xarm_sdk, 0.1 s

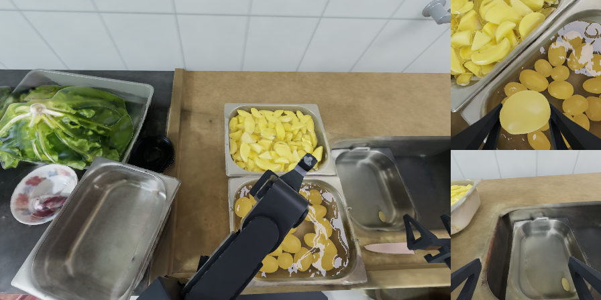R 443 -238 139, 93 -2 -37, -3 -100 -2, 99. L 514 147 169, 30 -25 -92, -69 -72 -3, 51. Camera 404 293 646, 43 -5 -90, -4 -100 4
right.set_servo_cartesian([442.9, -238.1, 138.6, -176.9, -68.3, -4.6])
right.set_gripper_position(843)
left.set_servo_cartesian([514.2, 146.9, 168.6, -177.8, -22.9, -44.5])
left.set_gripper_position(434)

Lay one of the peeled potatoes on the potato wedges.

right.set_servo_cartesian([441.8, -237.1, 136.8, -176.9, -68.3, -4.6])
left.set_servo_cartesian([553.2, 142.4, 168.4, -178.0, -25.6, -38.7])
left.set_gripper_position(385)
